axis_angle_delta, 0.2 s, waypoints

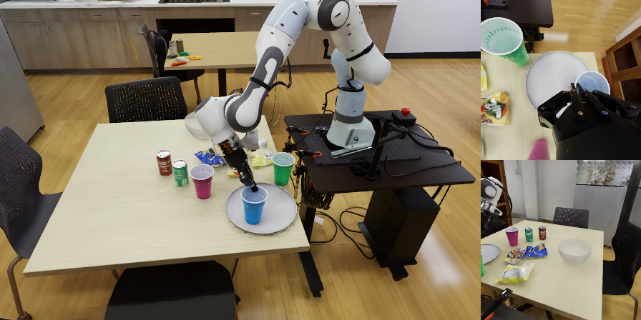R 440 308 117, -47 22 -86, 11 98 19, 8. Camera 578 1133 859, -9 -80 -60, -99 11 0

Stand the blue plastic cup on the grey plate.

position: -0.1 0.6 -0.1; rotation: 0.92 0.25 -0.29 1.4; gripper: 0.7
